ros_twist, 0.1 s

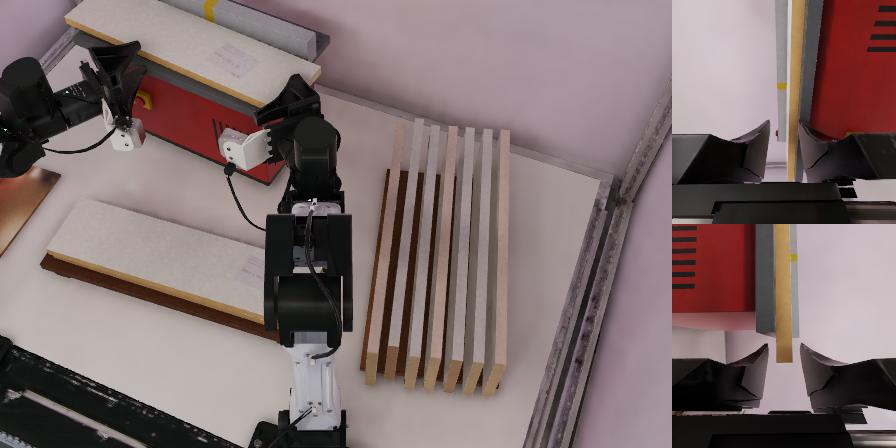R 465 -113 239, 73 69 0, 0 0 100, 45. L 441 141 255, 78 -62 0, -1 -2 -100, 40. Camera -309 -439 1073, 55 18 -82, 31 -95 0

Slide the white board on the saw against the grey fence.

right_twist: {linear: {x: 0.005, y: -0.005, z: -0.009}, angular: {x: -0.05, y: 0.01, z: -0.02}}
right_gripper: {position: 0.044}
left_twist: {linear: {x: 0.006, y: 0.013, z: -0.003}, angular: {x: -0.01, y: -0.03, z: -0.04}}
left_gripper: {position: 0.040}
